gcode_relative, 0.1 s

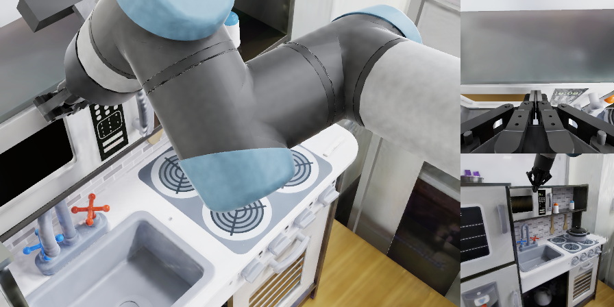R 625 6 354, 64 -3 -76, -6 -100 -1, 1. Camera 197 260 782, 43 -52 -74, -77 -63 0

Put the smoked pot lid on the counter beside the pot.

G91 G1 X-4.7 Y0.0 Z3.5 A-0.1 B0.1 C0.2 S41.2
